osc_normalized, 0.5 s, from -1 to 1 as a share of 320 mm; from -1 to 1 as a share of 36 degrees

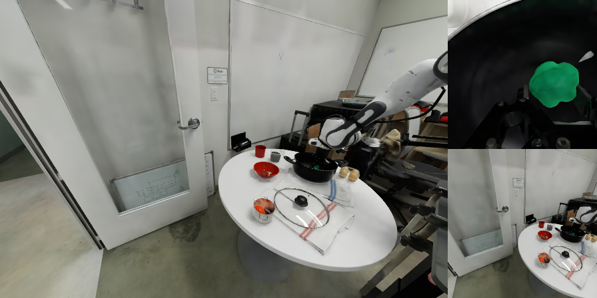R 612 -227 39, 1 1 -100, -88 48 -1, 51. Camera 345 728 577, 72 -53 -45, -59 -81 1

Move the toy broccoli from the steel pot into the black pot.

[-0.001, 0.000, -0.001, 0.000, 0.000, 0.000, 0.61]
